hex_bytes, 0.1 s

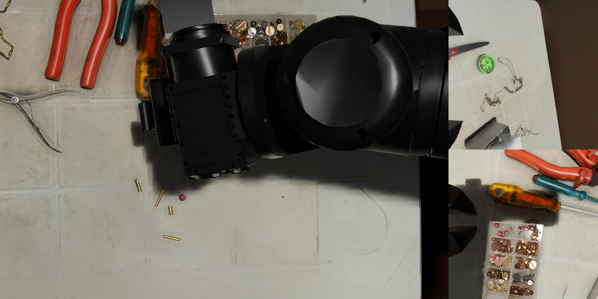R 30 675 32, -1 100 1, 99 1 17, 13. L -341 572 161, 21 58 79, 96 2 -27, 94. Camera 727, 9 100 -1, 100 -9 0

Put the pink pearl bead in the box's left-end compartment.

6D977380380E7EB739DAD800800800800800800000
